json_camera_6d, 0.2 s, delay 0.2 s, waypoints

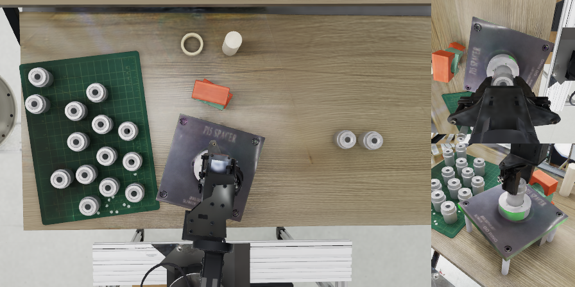R -5 43 716, -4 -4 100, 1 100 4, 30. Camera 866, 5 5 -100
{"arm": {"position": [-0.005, 0.043, 0.716], "rotation": [0.999, -0.007, 0.038, 0.005, 0.999, 0.036], "gripper": 0.030}}

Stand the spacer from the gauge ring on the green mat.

{"arm": {"position": [-0.034, 0.024, 0.694], "rotation": [0.999, -0.004, 0.041, 0.002, 0.998, 0.055], "gripper": 0.000}}
